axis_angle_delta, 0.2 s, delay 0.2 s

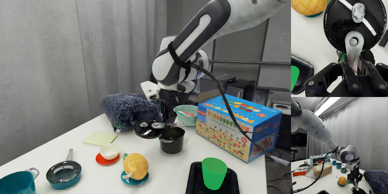R 650 -153 137, 9 -5 -99, 68 -72 10, 27. Camera 369 444 479, 51 -80 -32, -85 -53 -2

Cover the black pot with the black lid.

position: -6.7 -7.9 -1.0; rotation: 0.34 0.45 -0.83 10.1; gripper: 0.0
